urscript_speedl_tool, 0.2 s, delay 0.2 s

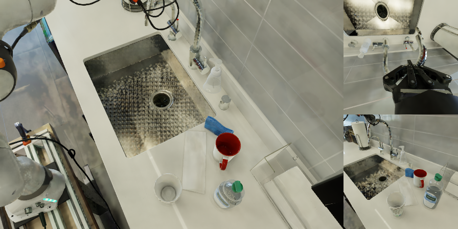R -23 547 777, 32 87 38, -50 -19 85, 0. Camera 895, 0 88 47, 100 0 0

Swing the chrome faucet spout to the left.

speedl(in_tool([0.002, -0.001, 0.000, 0.00, 0.00, 0.00]), a=5)
rq_move(149)
